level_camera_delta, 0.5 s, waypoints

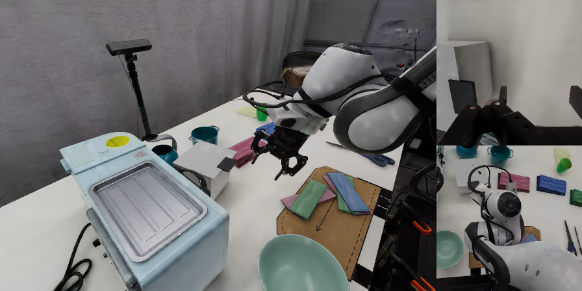R 132 388 470, -32 94 15, 79 35 -50, 71. Camera 523, 0 55 84, 100 0 0

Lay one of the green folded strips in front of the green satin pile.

R650564518481516466498
